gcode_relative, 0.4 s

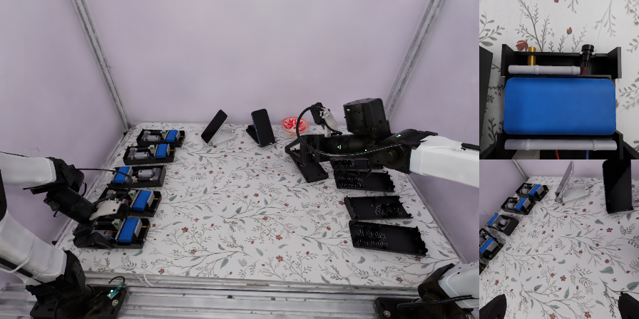R 328 -136 224, 57 65 -51, 54 -76 -36, 94. L 180 384 26, 0 -49 -87, -100 -4 2, 94. Camera -186 2 643, 74 4 -67, 4 -100 -1

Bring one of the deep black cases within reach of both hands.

T2 G91 G1 X0.6 Y1.3 Z0.1 A-0.3 B-0.3 C0.5 S94.4
